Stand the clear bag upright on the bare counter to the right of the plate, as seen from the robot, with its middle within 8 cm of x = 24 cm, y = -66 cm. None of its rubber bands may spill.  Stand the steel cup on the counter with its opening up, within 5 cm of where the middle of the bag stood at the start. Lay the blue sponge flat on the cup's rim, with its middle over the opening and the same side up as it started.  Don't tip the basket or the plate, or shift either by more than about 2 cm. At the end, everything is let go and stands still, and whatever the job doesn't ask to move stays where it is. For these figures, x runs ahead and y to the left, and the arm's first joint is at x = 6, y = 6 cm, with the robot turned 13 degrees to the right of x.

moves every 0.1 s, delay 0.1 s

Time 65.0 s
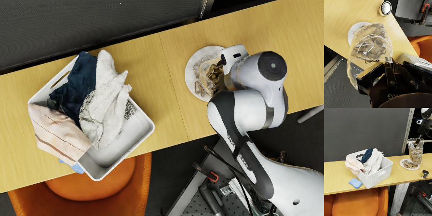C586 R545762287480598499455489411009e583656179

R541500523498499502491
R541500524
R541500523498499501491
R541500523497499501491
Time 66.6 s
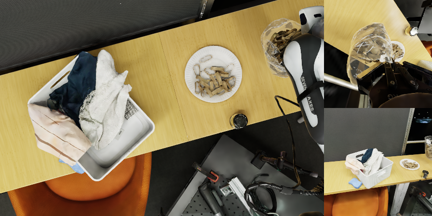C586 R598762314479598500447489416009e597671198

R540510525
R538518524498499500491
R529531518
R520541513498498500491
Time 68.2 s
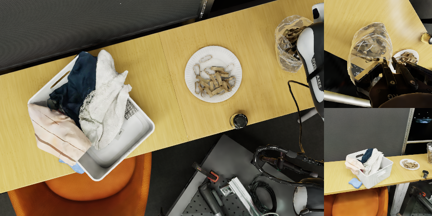C586 R612782323479598499445488417026e603687209

R499503497499498500540
R499499497499498500540
R500486498499499500537
R500473498499499500528
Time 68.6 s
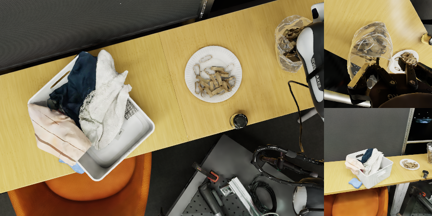C586 R612782323479598499447488416066e603687209

R500462495498500500518
R499454493498500500508
R497452487
R495454483
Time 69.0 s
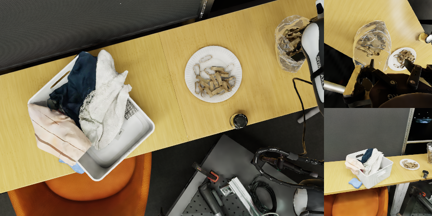C586 R612773324478598500448489415089e603685209

R495465481
R495475481497502500500
R496487483497502500500
R497496484496503500500
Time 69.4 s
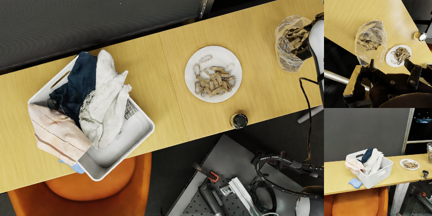C586 R611762323478598501449489415089e602681206

R497500485496503500500
R498501486496503500500
R498500487497503500500
R498499488497503500500
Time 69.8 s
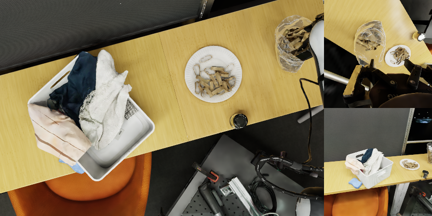C586 R610762322478598500449489415089e602680205

R498498489498502500500
R499497491
R500497494
R500499497
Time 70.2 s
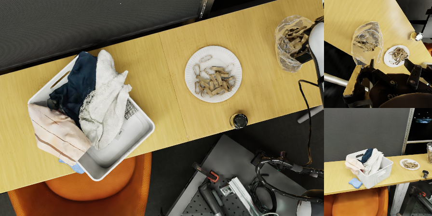C586 R610762320478598498447487416089e602679204

hold
R500502502
R500502503
R500501504
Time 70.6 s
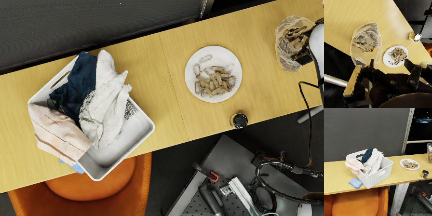C586 R610761318478598498447486416089e601677203

R500501504
R501501504
R501501504
R501501504
R501501504
R499503500500499498500
R496506497500498496500
R491513488499496492500
R487519478498494487500
R484524467497492483500
R482523460496492481500
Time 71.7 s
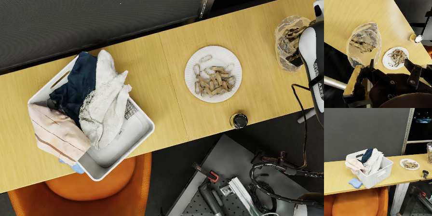C586 R607766317484599497450489414089e598676203

R481521455496491481500
R483520453496491480500
R484520453497491480500
R485520454497491480500
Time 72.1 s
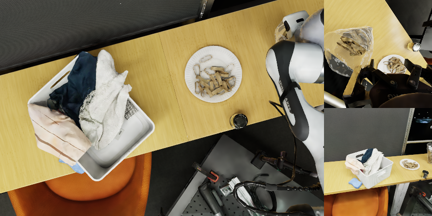C586 R599774308501600491456493411089e591672200

R485520454498491481500
R485520455498491481500
R485519456498491481500
R485519457498491481500
